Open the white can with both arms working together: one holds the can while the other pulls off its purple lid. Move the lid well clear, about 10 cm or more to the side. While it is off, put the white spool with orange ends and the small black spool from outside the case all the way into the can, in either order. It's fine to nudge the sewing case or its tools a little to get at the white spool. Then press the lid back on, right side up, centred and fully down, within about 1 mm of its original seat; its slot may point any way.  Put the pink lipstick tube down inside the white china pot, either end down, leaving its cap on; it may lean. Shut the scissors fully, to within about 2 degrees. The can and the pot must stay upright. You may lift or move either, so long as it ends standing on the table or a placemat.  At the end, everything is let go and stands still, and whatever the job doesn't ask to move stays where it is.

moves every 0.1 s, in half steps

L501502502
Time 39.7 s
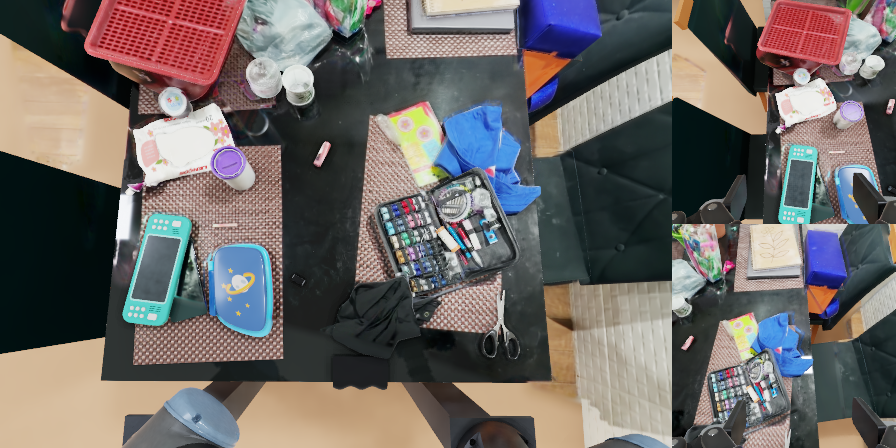C581 R591579263497585552600503500088 L408583263499588548600500501088

L499504506498496497500
L499508513497494495500
L499516520495488489500
L499522530492484486500
L502530540490478482500
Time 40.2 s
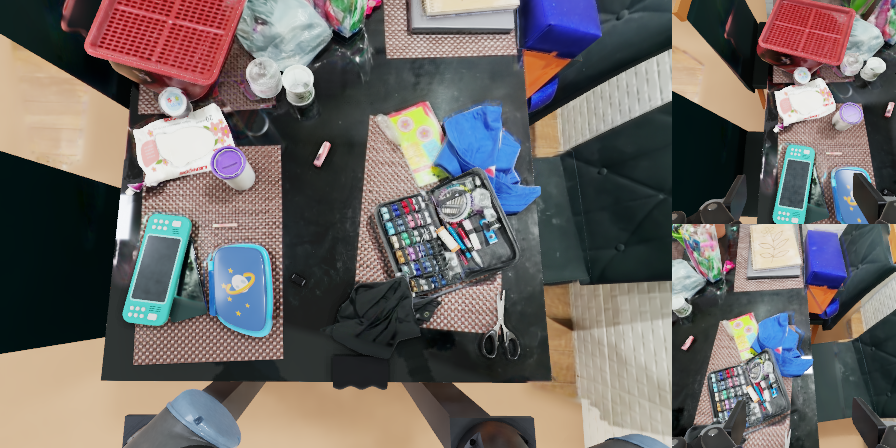C581 R591579263497585552600503500088 L408585265501589546600496506088

L504538548488474479500
L507546559484470477500
L512556565483466475500
L517564573480462475500
L524574579477458474500
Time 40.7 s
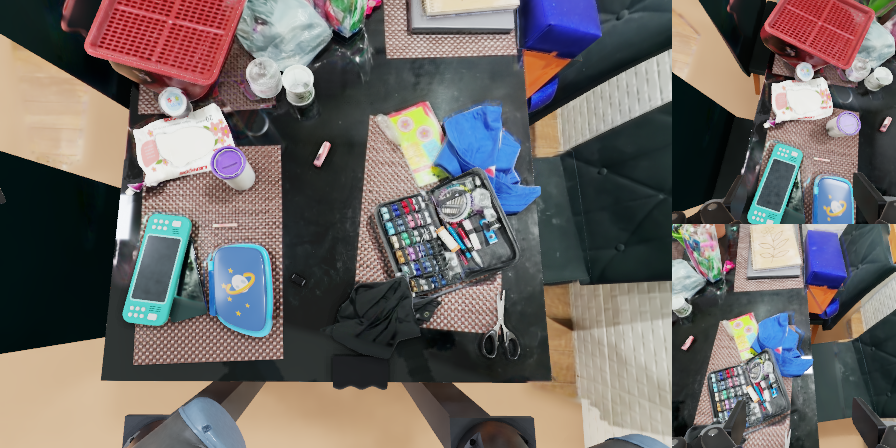C581 R591579263497585552600503500088 L409592274505592539596485522088

L533582585476454476500
L540592589474452477500
L549600590472450478500
L557608592472448481500
L566614591471446483500
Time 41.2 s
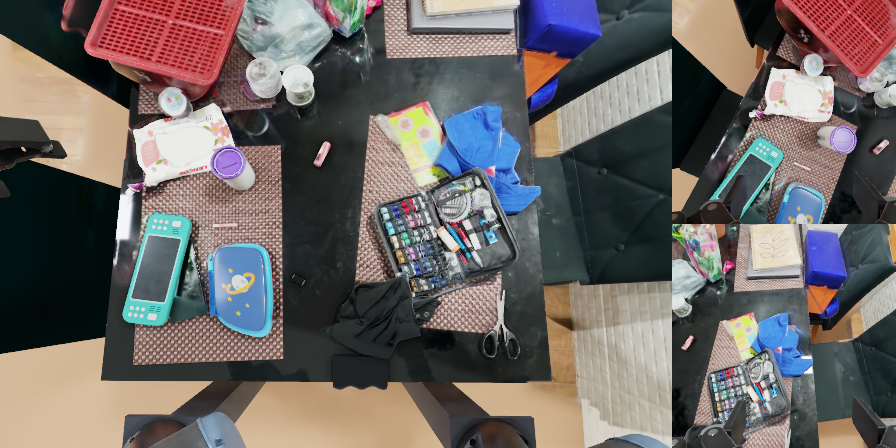C581 R591579263497585552600503500088 L415606287508596528585479548088

L575620589471446486500
L583626583470446489500
L590630579473446492500
L594632571472448495500
L596632564474450498500
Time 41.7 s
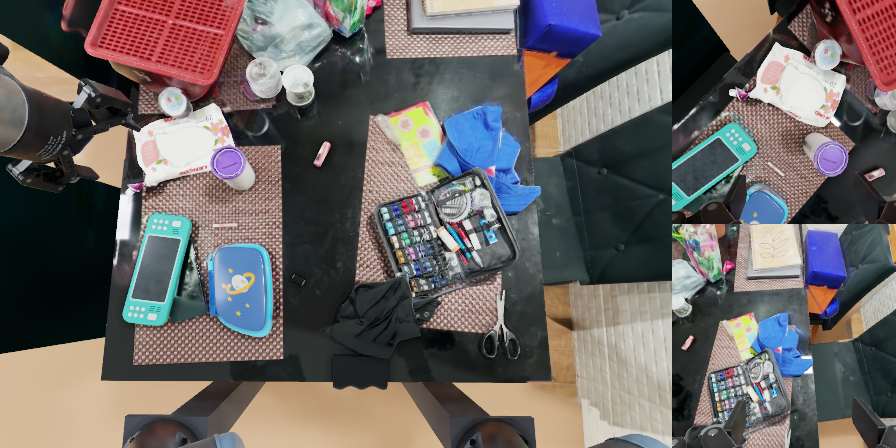C581 R591579263497585552600503500088 L427625299508599515567484573088

L598630556477452502500
L598626549478454503500
L596622540481456504500
L592614533483460507500
L584604526486464508500
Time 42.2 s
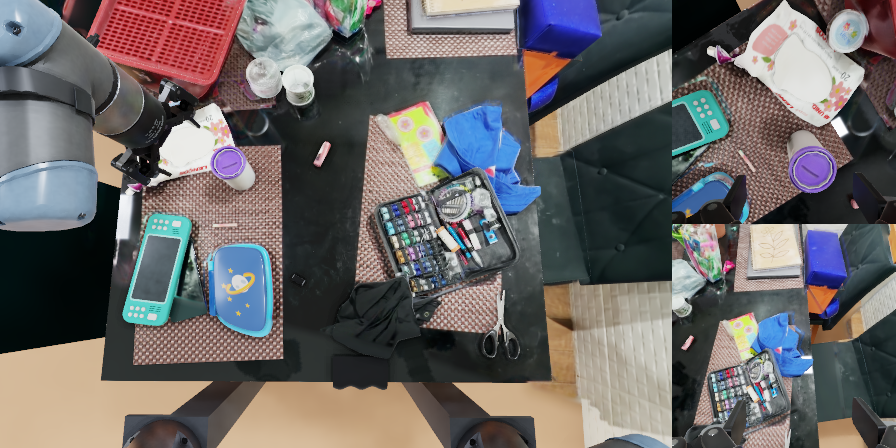C581 R591579263497585552600503500088 L441644306504600505547494588088

L575592520487468506500
L564578514490474507500
L551564510493480505500
L538546505495486503500
L525530504497490502500
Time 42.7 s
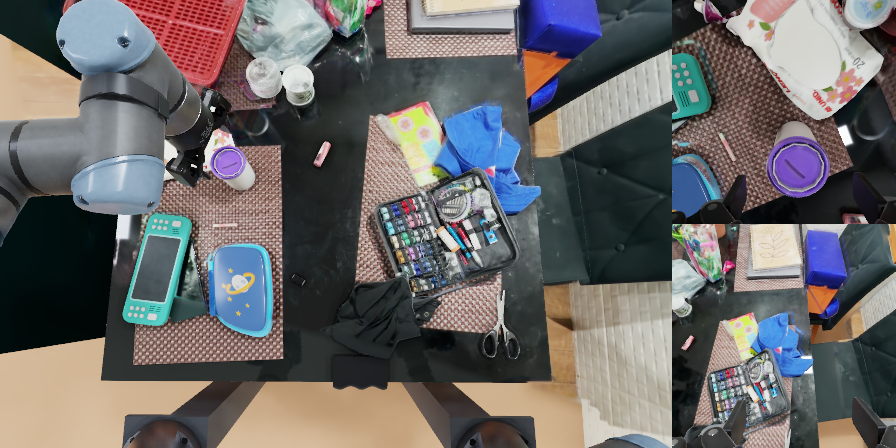C581 R591579263497585552600503500088 L450655308501600500536499593088

L514516502
L508508501
L504504502
hold
hold
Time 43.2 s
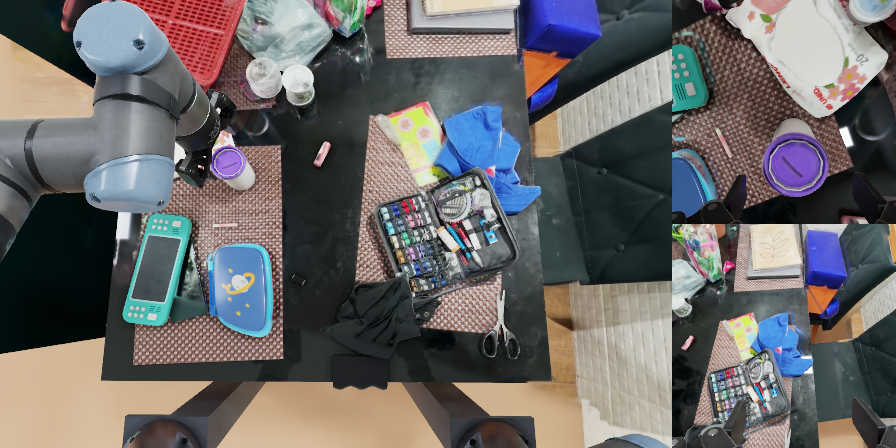C581 R591579263497585552600503500088 L452656309500600500534500594088

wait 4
R495502503500498500500
R480504517497490500500
R455510537496480501500
R422518560491466501500
R389526585488452501500
R355538607487436502500
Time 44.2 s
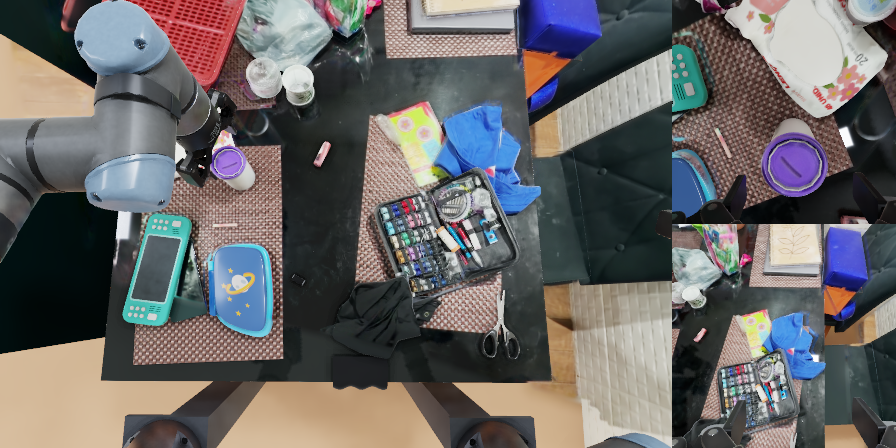C581 R583581270491587548599503512088 L452656309500600500534500594088

R323552624486424505500
R295568636487412506500
R334556609490430507500
R318570613491424509500
R299586617494416512500
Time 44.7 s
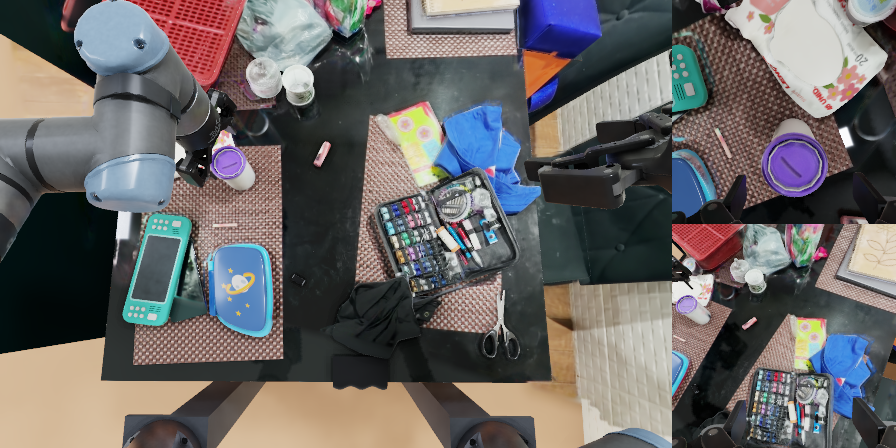C581 R557590288472589535586508550088 L452656309500600500534500594088

R267608624494404516500
R310592599496422515500
R295610598499416520500
R284628593500412524500
R328606572502430520500
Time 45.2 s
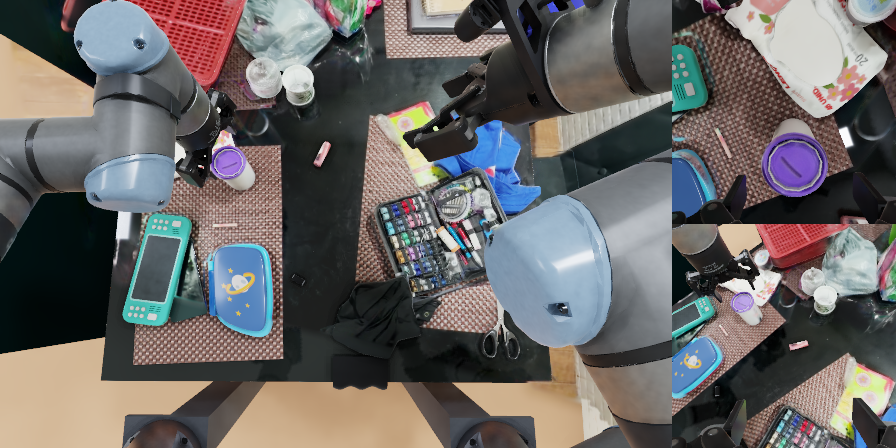C581 R526605304452586516555516582088 L452656309500600500534500594088

R310626570504422527500
R300646562506418533500
R340620547507434527500
R327640543509430533500
R325656532509428538500
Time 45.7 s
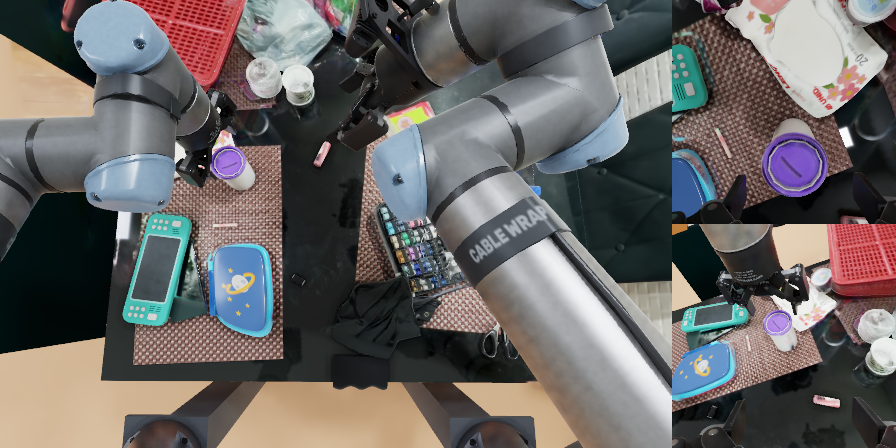C581 R499625312437578496518519597088 L452656309500600500534500594088

R316676527512424545500
R355642516511440536500
R363648506512442538500
R373648496512446541500
R378652490513448542500
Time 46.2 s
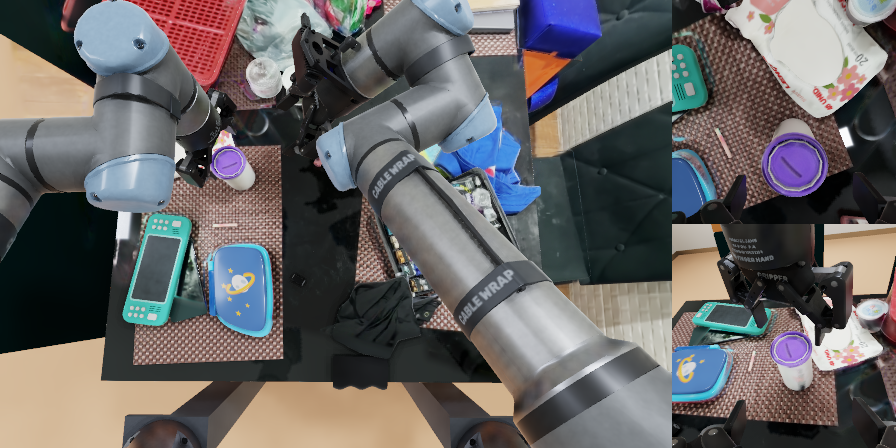C581 R476648315427565478481513597088 L452656309500600500534500594088

R386650484513452542500
R403636480510458539500
R423614481510466532500
R447584484507476524500
R465556488504484517500
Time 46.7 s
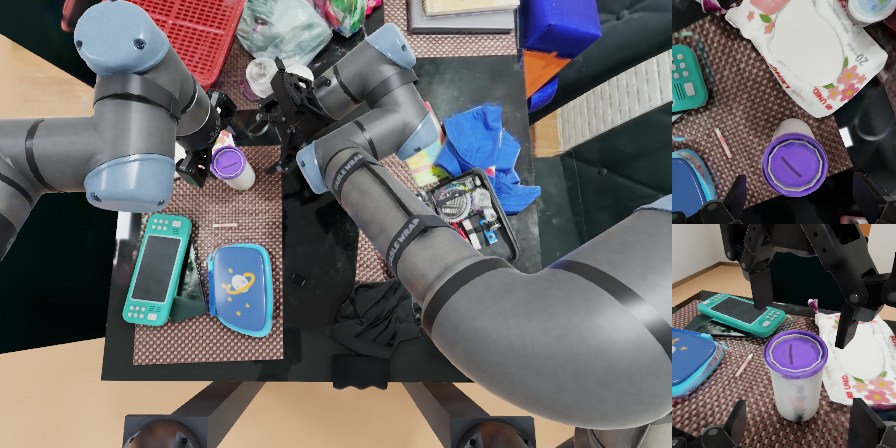C581 R462666313422552465460502592088 L452656309500600500534500594088

R480532492501492509500
R489518495501496504500
R494510499
R497506500
R497504500
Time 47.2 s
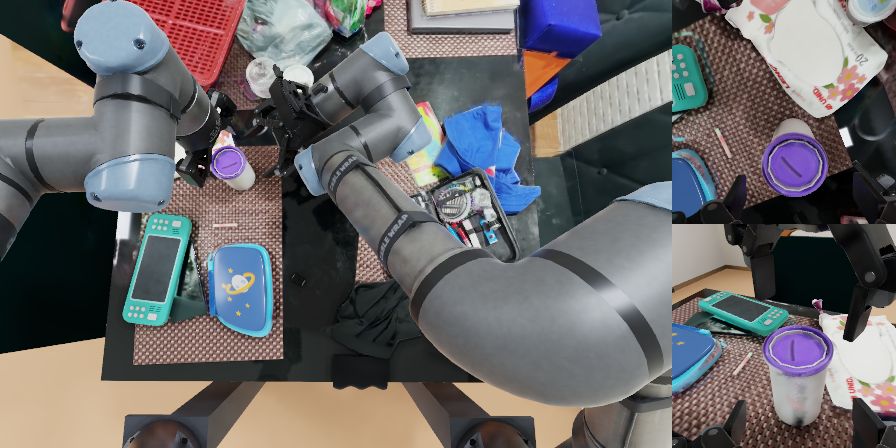C581 R461669312421550463458501591088 L452656309500600500534500594088

hold
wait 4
R493504497 L502506499500492500500
R484508494 L502514499500482500500
R476512490 L502522496500470500500
R470516489 L502532496500460500500
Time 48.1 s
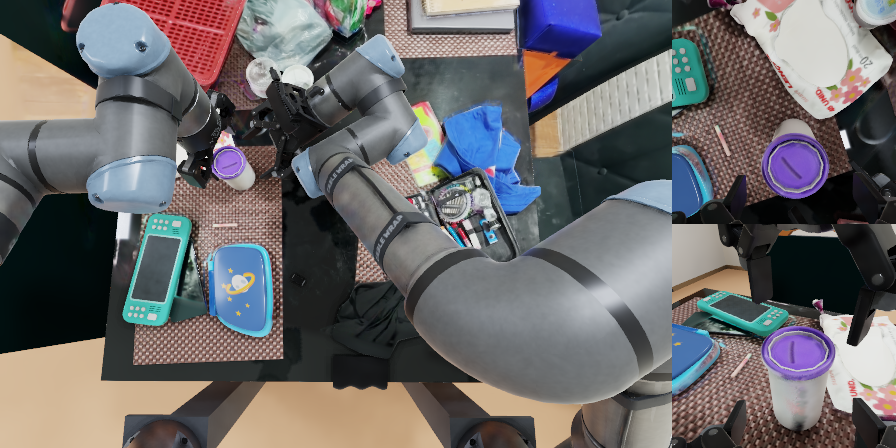C581 R459670311421550463458500591088 L452658309500600500528500596088

R469518487 L504534495500458500500
R466520487 L504534495500460500500
R466520487 L503536498500472500500
R466522487 L502538499500482500500
R468522486 L502536499500490500500
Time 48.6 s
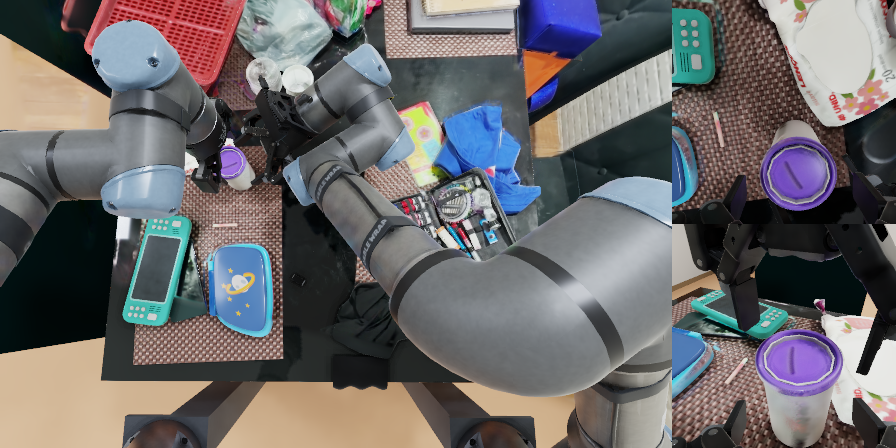C581 R454673309421550463458500591088 L452663308500600500510500599088

R468522486 L502536499
R471520486 L502528499
R471518486 L502522499
R478514489 L500514500
R483510493 L500510500
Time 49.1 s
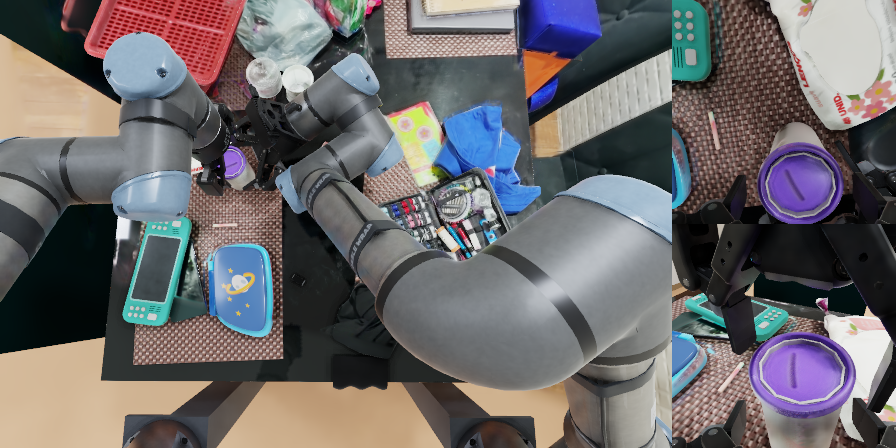C581 R449676307421550463458500591088 L452666308500600500509500600088

R489508495500500500460 L500506500500500500460
R493504497500500500460 L500504500500500500460
R497504500500500500460 L500502500500500500460
hold
R500502500500500500460 L500502500500500500460
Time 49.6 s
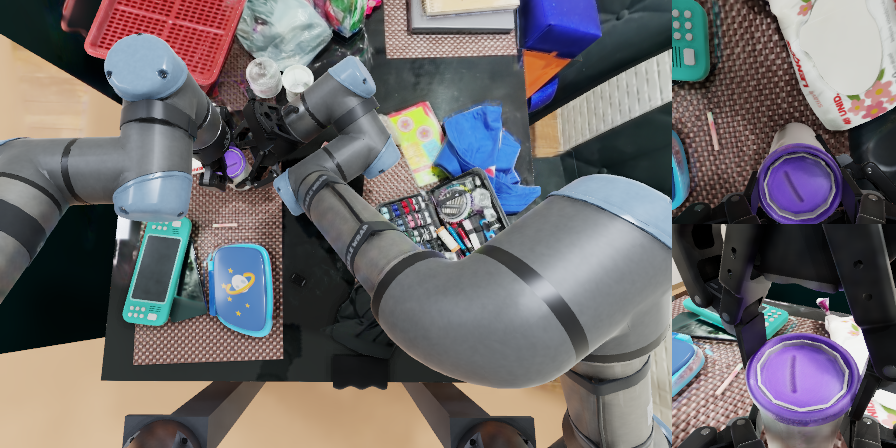C581 R448676307421550463458500591061 L452667308500600500509500600067

R500500500500500500460 L502502499500500500460
R500500500500500500460 L502502499500500500460
R500500500500500500460 L502502499500500500460
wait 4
L502494499
L502484499
L502474499
L502464499
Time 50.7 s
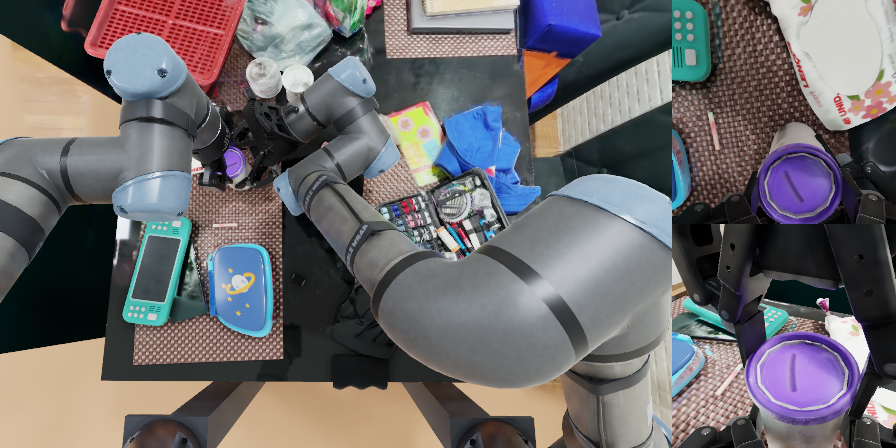C581 R448676307421550463458500591061 L452666308500600500509500600067

L502456499
L501452502
R503500500500500500519 L501450502
R503500500500500500519 L501448502
R510492503500500500519 L501460502
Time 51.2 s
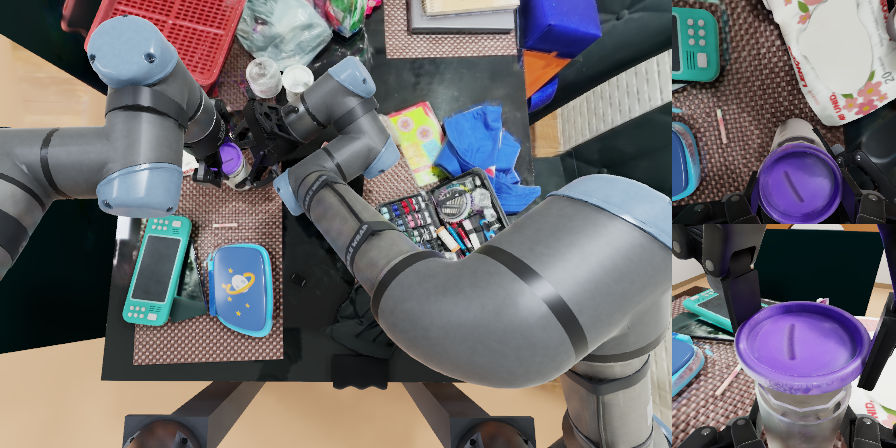C581 R448676307421550463458500591063 L452660308500600500509500600067

R517484507500500500519 L501470502
R525476512500500500515 L501482502
R529468514 L501488502
R530462515 L501492502
R533460516 L501494502
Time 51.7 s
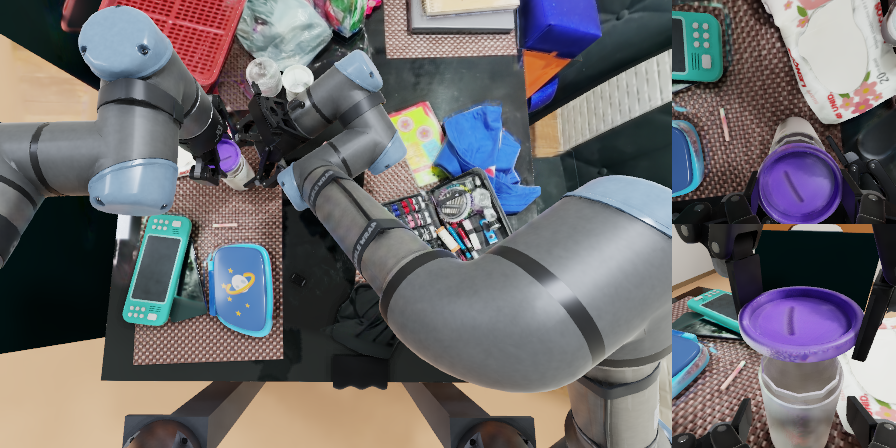C581 R452674308422550463458501591080 L452657308500600500509500600067

R533460516 L501496502
R533460516 L500496500
R533460516
R533458516
R532458514502502499500
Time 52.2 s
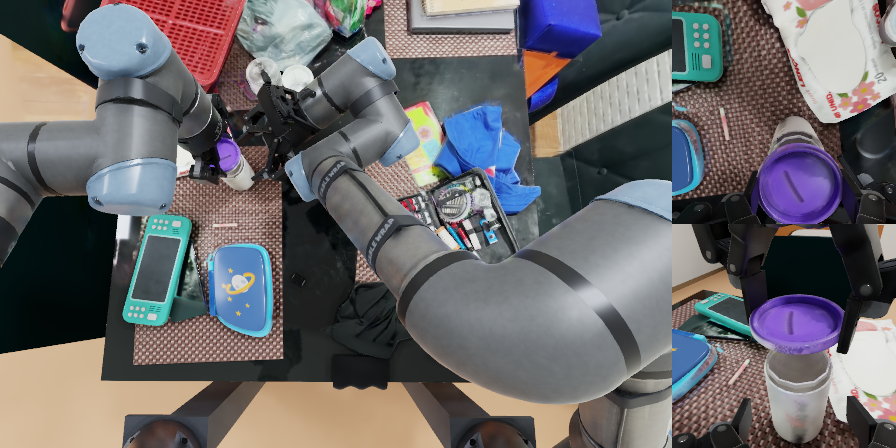C581 R457670310422550463458501591080 L452656308500600500509500600067

R532456514
R527456508501512492500
R523458501500520486500
R516466499498518487500
R511466495499522484500
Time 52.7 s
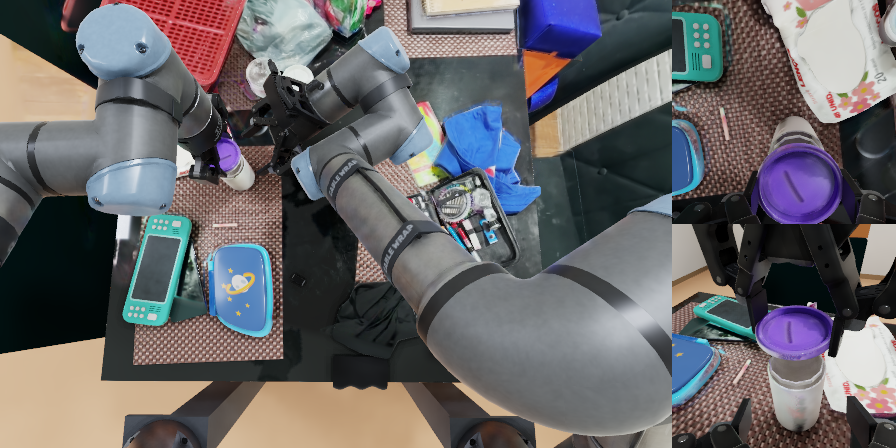C581 R460664311422554468463503593080 L452656308500600500509500600067

R506468491500524483500
R505468489499526481500
R504474492500520486500
R504474492500520486500
R503476493500518486500
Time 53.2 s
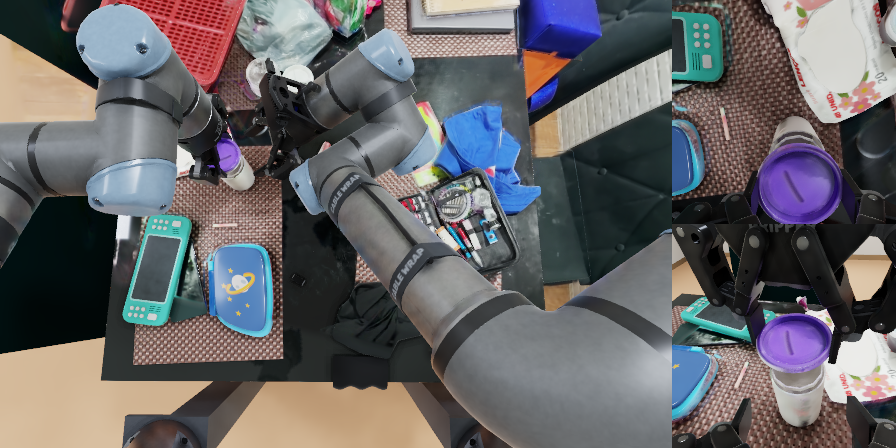C581 R461661310424560476475506597080 L452656308500600500509500600067

R503474493500520486500
R501474492500520486500
R503478493500516490500
R503478493500516490500
R503480493500514490500
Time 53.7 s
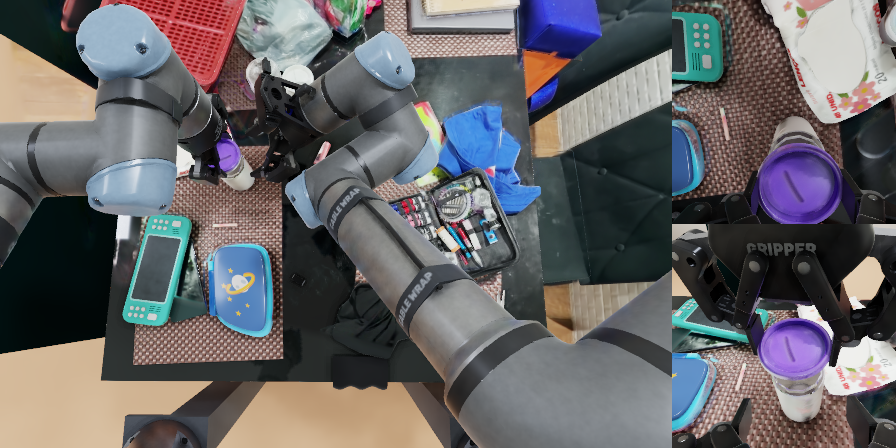C581 R462658309426566483484508598080 L452656308500600500509500600067

R503480493500514490500
R503482493500512490500
R503482493501512492500
R501484494500510493500
R501484494501510494500
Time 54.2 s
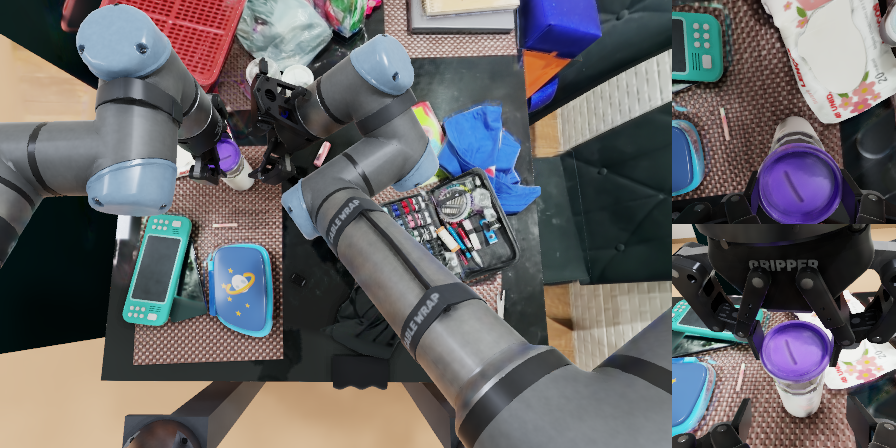C581 R462657309429569488491509599080 L452656308500600500509500600067

R501484494501508494500
R500486497499508496500
R500486497499506496460
R500488497499506496460
R502488496501508494460
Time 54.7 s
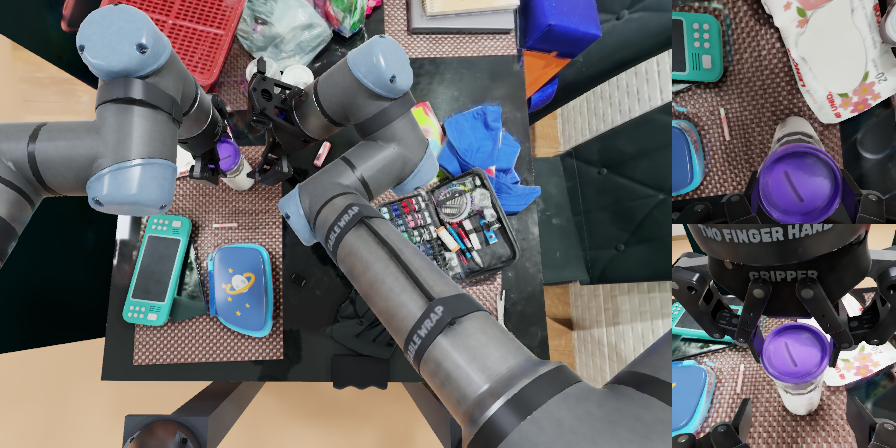C581 R462656308431571490495509599073 L452656308500600500509500600067

R501488494501508494490
R501486494501508494460
R501486494501508494474
R501486494499508496486
R502486496499506496486
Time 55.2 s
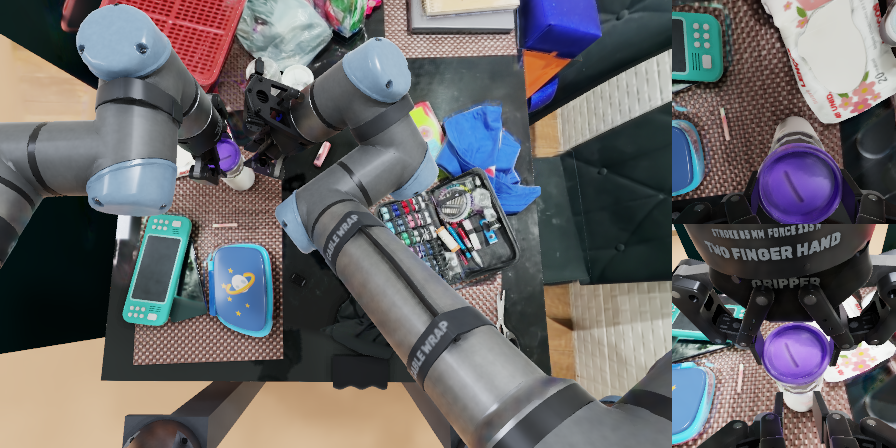C581 R463655308433573493500509600027 L452656308500600500509500600067

R500488497500506497500
R500490497
R500492497
R499492498
R499494498
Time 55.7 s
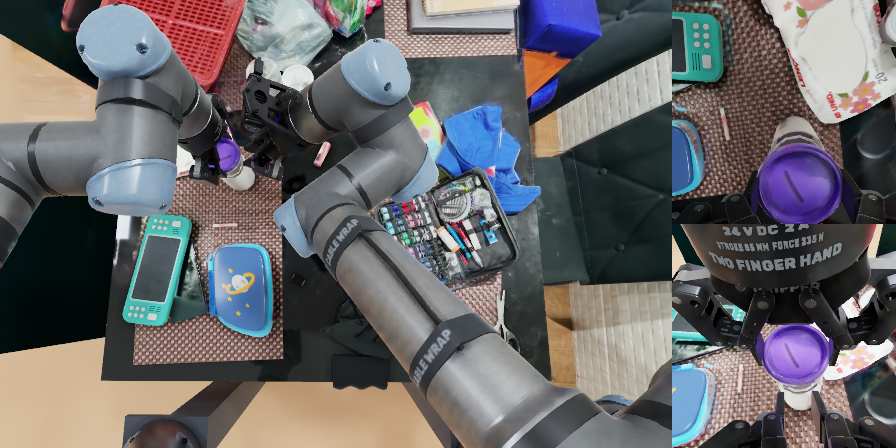C581 R463654308433574495502509600026 L452656308500600500509500600067

R499494498
R499496498
hold
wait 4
L470490506
L397466516
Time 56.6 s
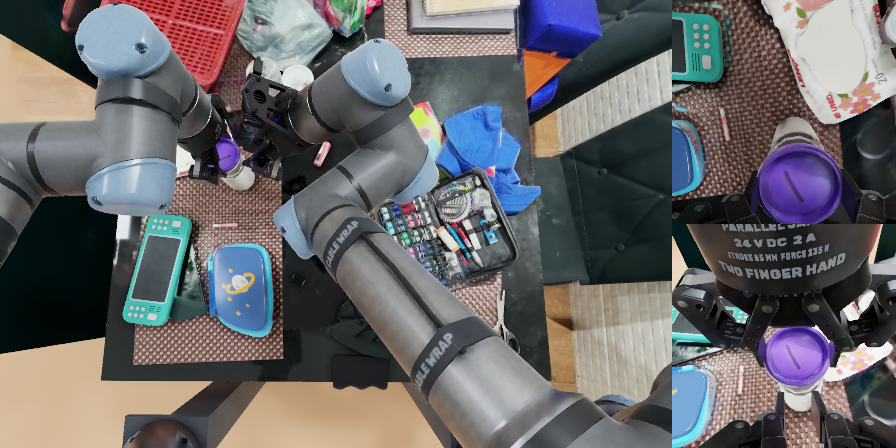C581 R463653307433574495502509600026 L451656308500600500509500600067

L300436521
L218406512
L258420506
L248416489
L293430479
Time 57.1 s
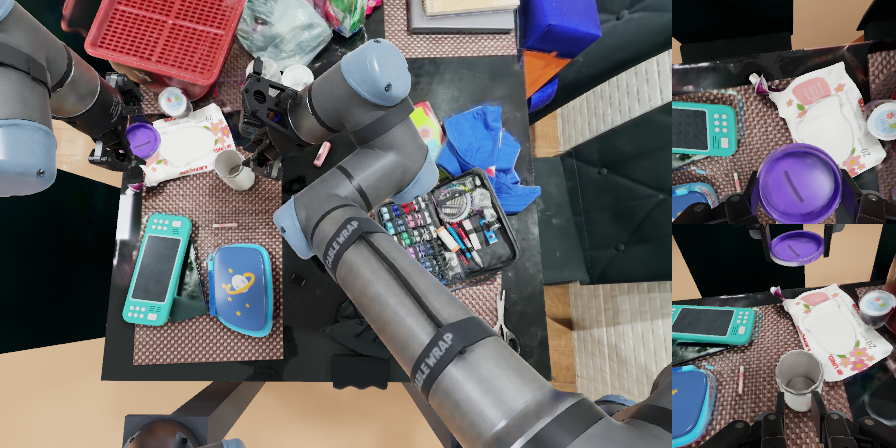C581 R463653307433574495502509600026 L418645310500600500509500600067

L350448481
L404466485
L449480490
L475490496
L490494497
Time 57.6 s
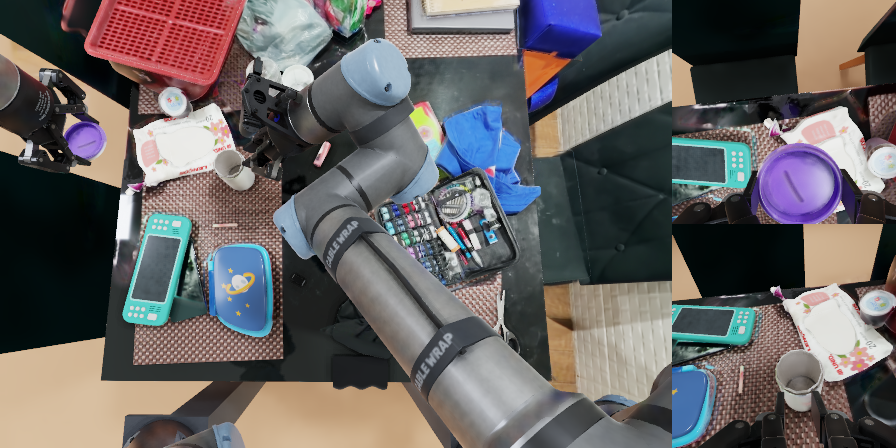C581 R463653307433574495502509600026 L402640308500600500509500600067

hold
L508502501
L510504503
L510504503
L510504503
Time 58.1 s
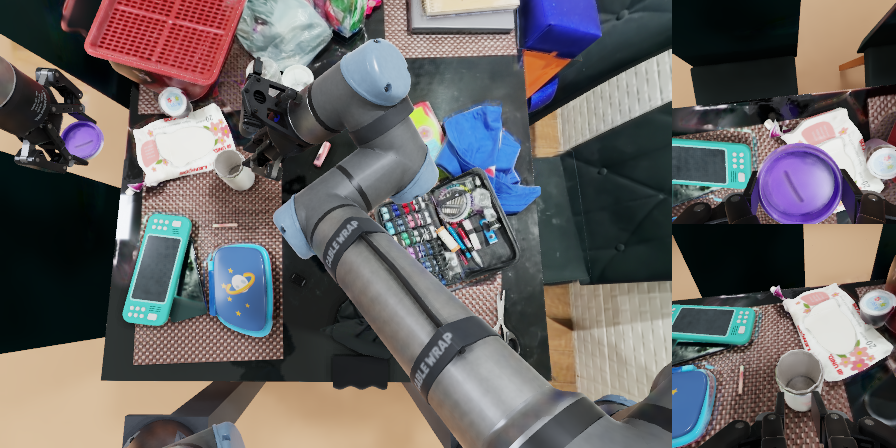C581 R463653307433574495502509600026 L402640308500600500509500600067

L506504501
L503504500
hold
hold
hold
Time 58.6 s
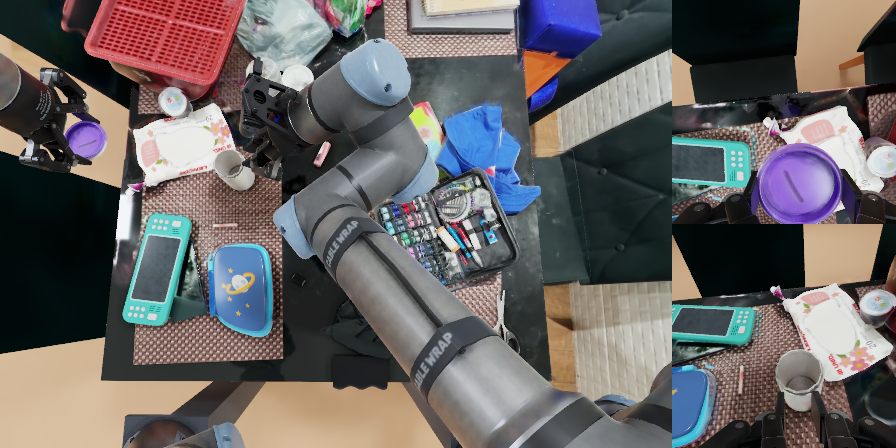C581 R463653307433574495502509600026 L402640308500600500509500600067

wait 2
R500502490498500497500
R499512464496506491500
R499528425492512481500
R503542378489522474500
R514556339488530465500
R532566309488538459500
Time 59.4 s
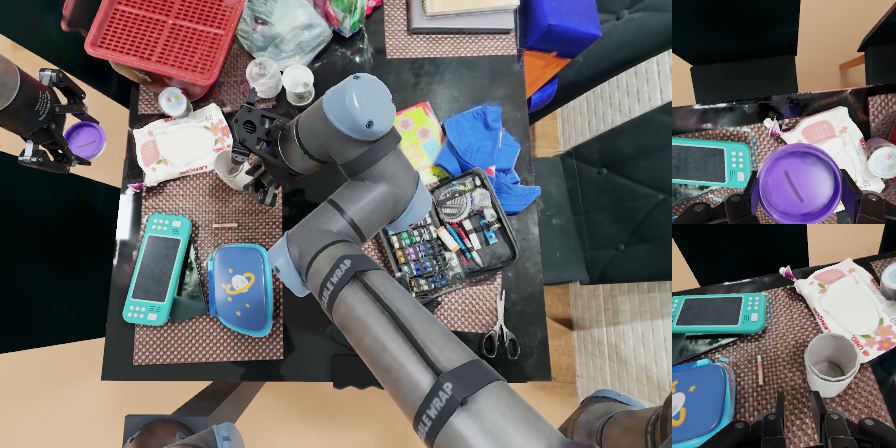C581 R463659295441581496511513599026 L402640308500600500509500600067

R555574293493546456500
R577574290498550455500
R598572299503552459500
R612564321509552464500
R615556351512546472500
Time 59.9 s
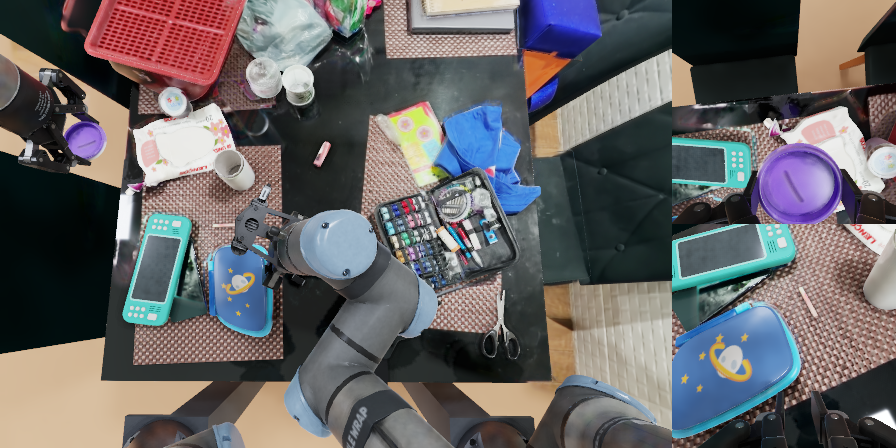C581 R474670264462592507538509592026 L402640308500600500509500600067

R607544384514540478500
R583530417512530486500
R556518448509520491500
R533508470505510497500
R517504486502506499500
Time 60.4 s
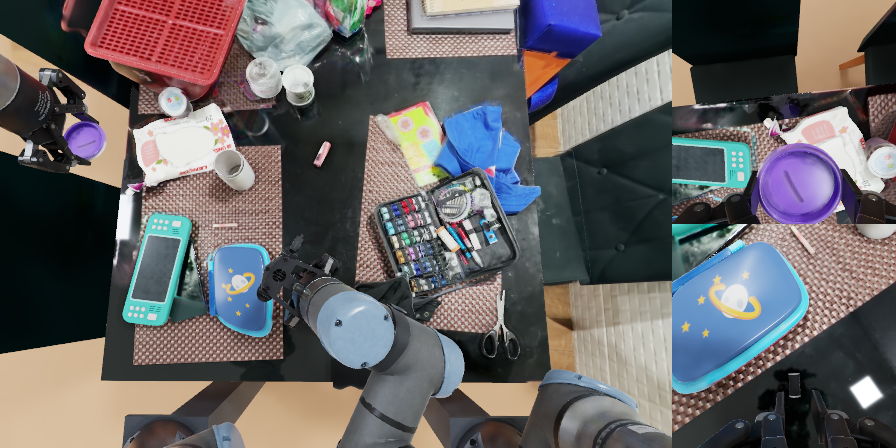C581 R486675252471594517552500586026 L402640308500600500509500600067

R507500493
R502498496
R500498497
hold
hold
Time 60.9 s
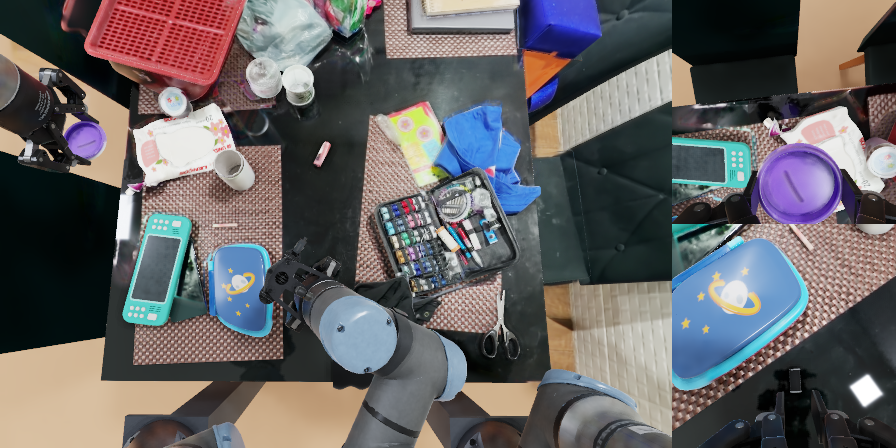C581 R486675251471594518553500585026 L402640308500600500509500600067

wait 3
R497510502
R493520505500498500500
R490530507
R489538508502496499500
R487540509
R487542509
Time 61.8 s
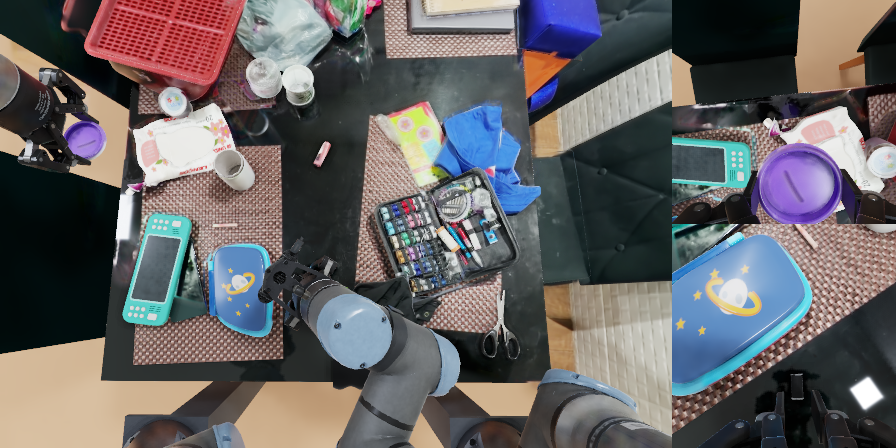C581 R485678252470594518552500586026 L402640308500600500509500600067

R487542509
R487542509
R487538509
R489534508
R491528509
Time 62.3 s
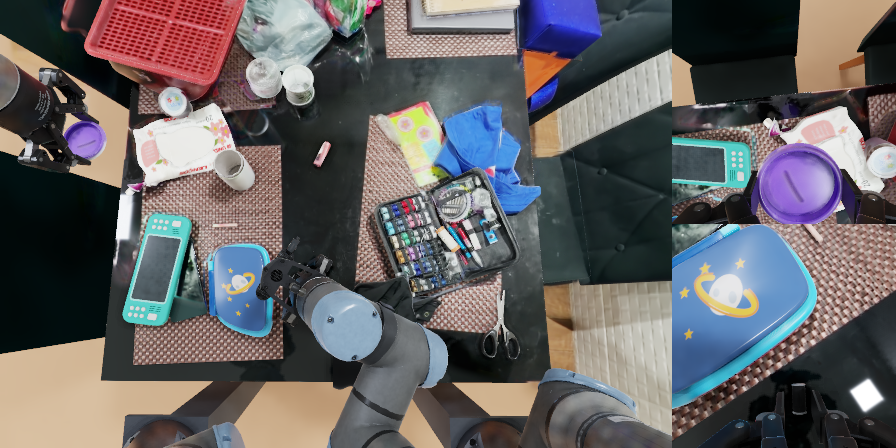C581 R483684253470594518551500586026 L402640308500600500509500600067

R493522507
R496516505499500498474
R498510504499500498474
R500506503499500498474
R501506502
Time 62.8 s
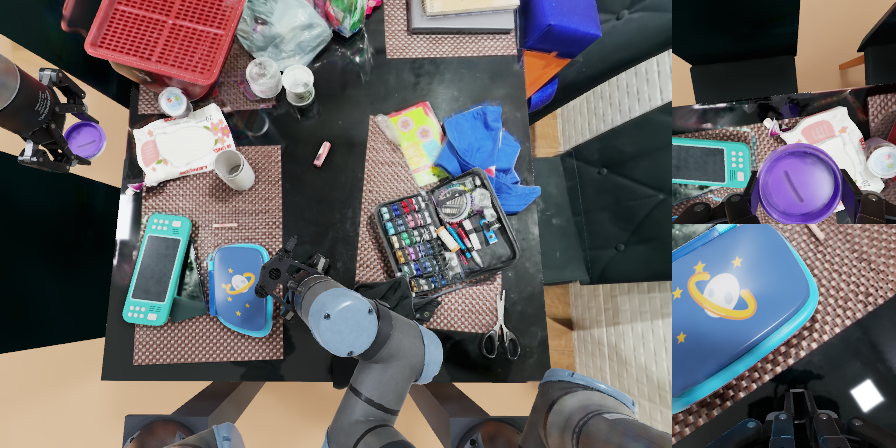C581 R482686254470594518551500586012 L402640308500600500509500600067

R501504502499500498488
R501504502500500500490
R503504500500500500490
R503504500500500500490
R503504500
R503504498
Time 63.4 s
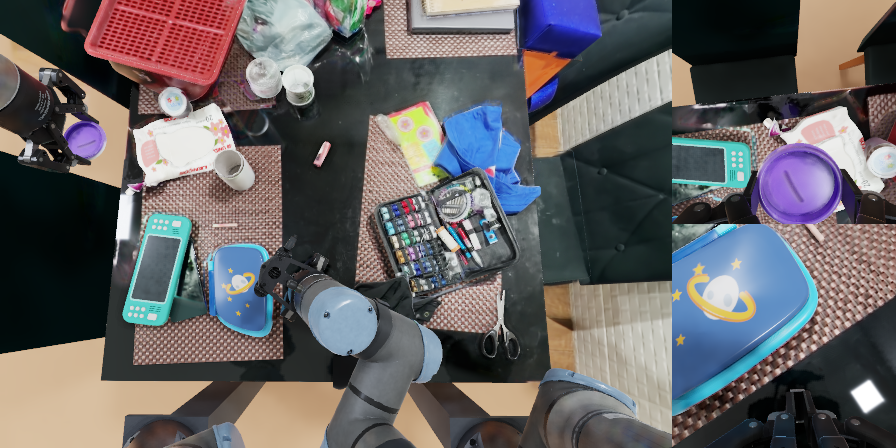C581 R482686254470594518551500586011 L402640308500600500509500600067

R503504498
R503504498
R503494498
R503482498
R503472498
R502462499
R498454501
R498452501
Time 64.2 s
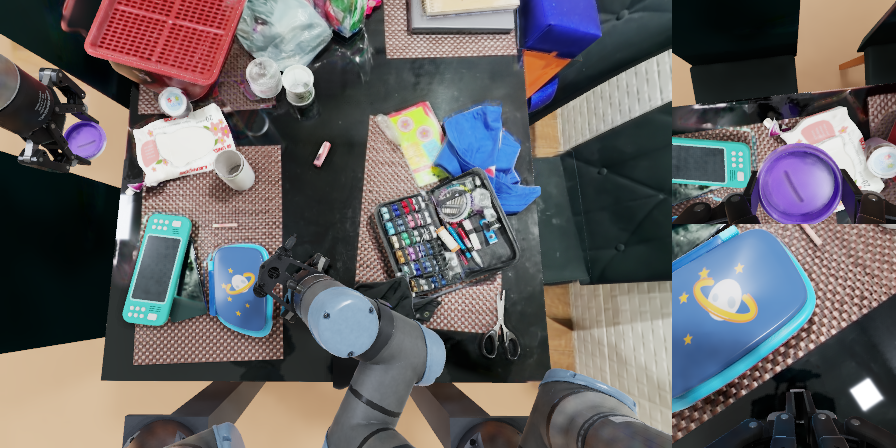C581 R482682254471594517551500586011 L402640308500600500509500600067

R500452500495500493490
R500454500492500489490
R502454499487500478490
R502452499481498469490
R502456499481498467490
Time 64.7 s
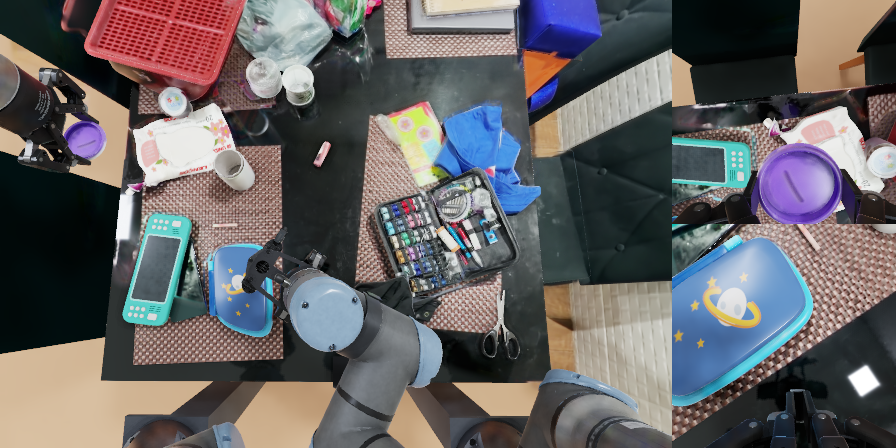C581 R483676254479597512551500586011 L402640308500600500509500600067

R503458498481498467490
R502468499486498476490
R502478499491500484490
R502484499494500492490
R501492502
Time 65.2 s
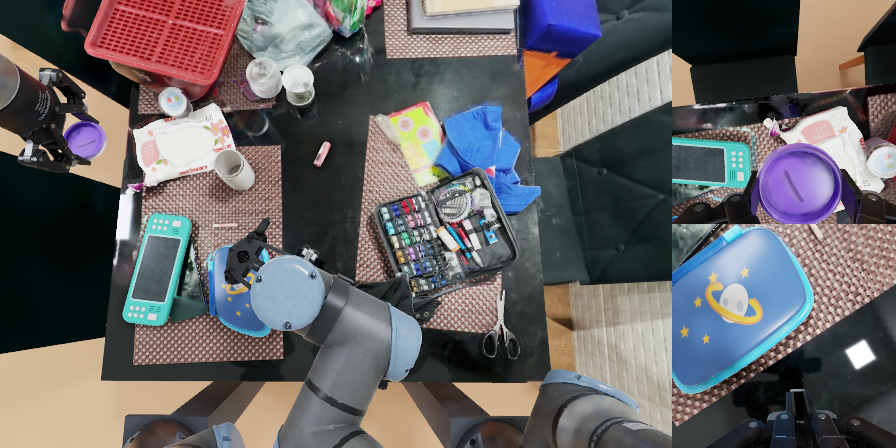C581 R483672254491599505550500587011 L402640308500600500509500600067

R501494502
R500496500
hold
hold
hold
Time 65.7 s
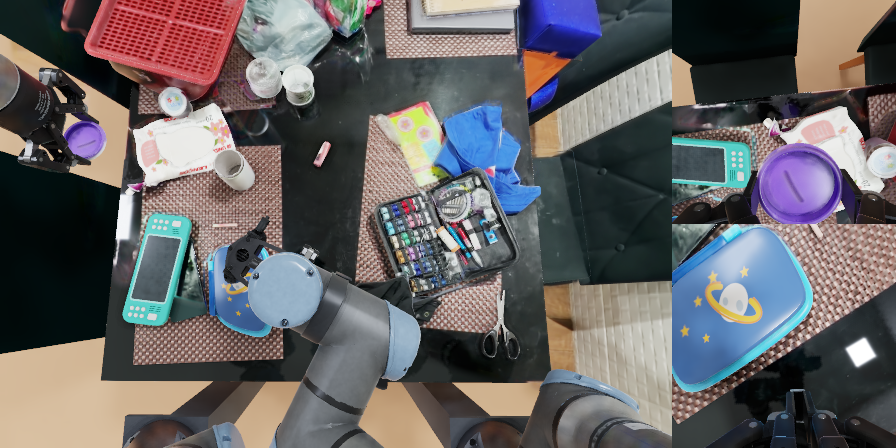C581 R483672254491600505550500586011 L402640308500600500509500600067

R495496506
R481490521
R462480544500500497490
R442470570
R423462596498500494490
R410454622497500492490
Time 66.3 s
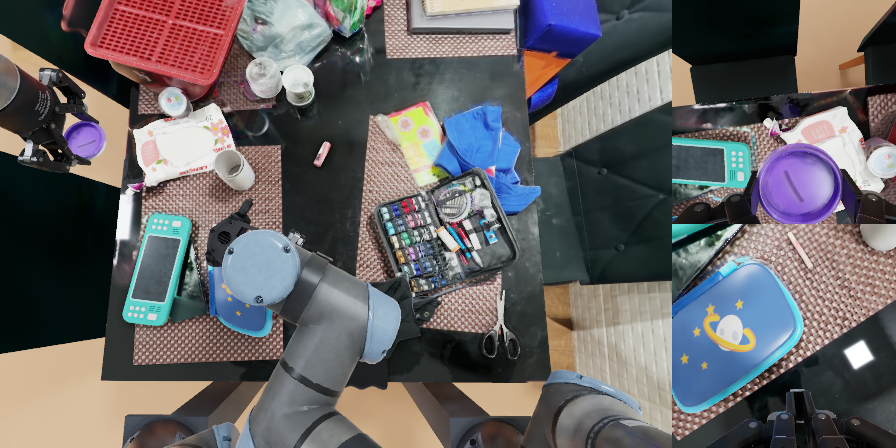C581 R476667261492600505550500586011 L402640308500600500509500600067

R402448642496500491490
R402444659496500491490
R407444668496500491490
R419444670494500492490
R431450663494500492490
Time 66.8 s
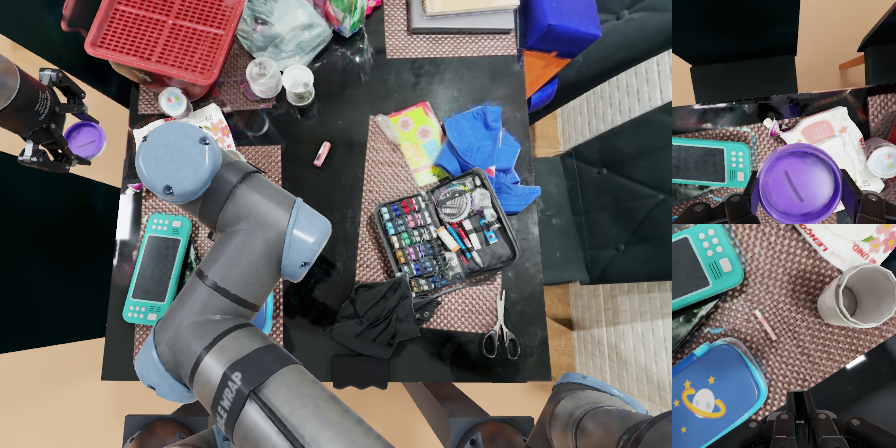C581 R462658285496600503550499586011 L402640308500600500509500600067

R446456653494500492490
R458464635494500492490
R470472611495500493490
R481482581497500495490
R491492553
